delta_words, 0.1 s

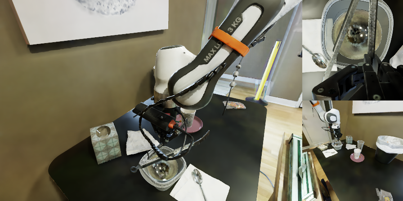R 34 405 420, -5 100 -3, -73 -2 68, 10. Camera 568, -2 47 88, 100 4 0

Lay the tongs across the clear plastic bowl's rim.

R left 29 down 31 near 13 cw 2 tipright 1 close 9
